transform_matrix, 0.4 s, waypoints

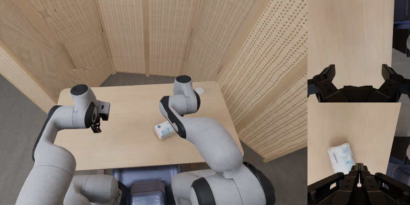R 365 -208 267, -13 -5 -99, -98 -16 13, 2. L 331 250 306, 0 1 -100, -100 3 0, 85. Camera -83 -39 1175, 53 -2 -85, -4 -100 0
right matrix: 0.163 -0.978 -0.126 0.365 -0.986 -0.158 -0.049 -0.208 0.028 0.133 -0.991 0.267; gripper: 0.002
left matrix: -0.028 -1.000 -0.002 0.331 -1.000 0.028 0.006 0.250 -0.006 0.002 -1.000 0.306; gripper: 0.085

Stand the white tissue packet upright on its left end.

right matrix: 0.371 -0.841 -0.394 0.438 -0.929 -0.339 -0.152 -0.134 -0.006 0.423 -0.906 0.128; gripper: 0.000
